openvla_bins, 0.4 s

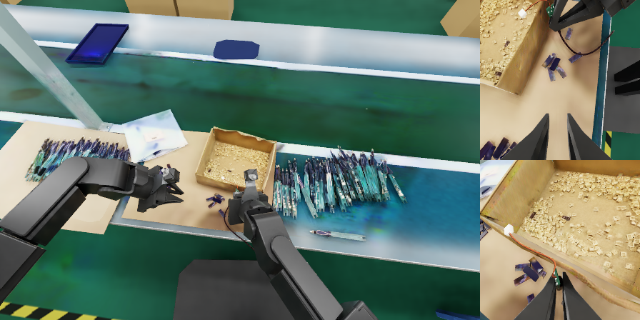R -10 102 604, -37 -24 90, 93 -6 36, 6. L -163 97 567, 62 35 71, 7 87 -49, 19. Base. Camera 620, 0 -49 -87

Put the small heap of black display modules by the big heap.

130 128 122 125 127 126 0 128 128 128 128 128 128 68 128 128 128
